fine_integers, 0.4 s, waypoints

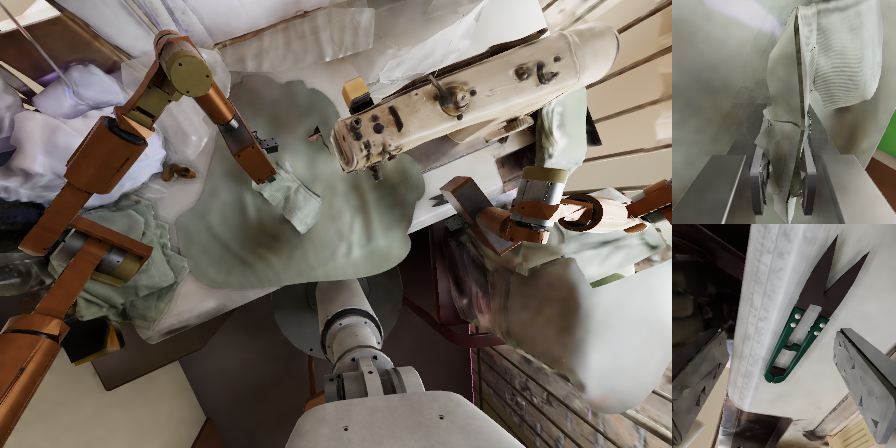R 272 -268 56, 14 -19 -97, 81 59 0, 46. L 371 172 53, -49 -27 -83, -72 -40 56, 8. Camera 276 73 680, -4 -7 -100, -6 -100 8
27163,-26757,5599,13270,26025,-1577,4603,37079,17166,5323,22417,-13169,-4052,846

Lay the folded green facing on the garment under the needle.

27161,-26761,5598,13274,26020,-1579,4594,37401,17423,4995,22429,-13169,-4044,2598
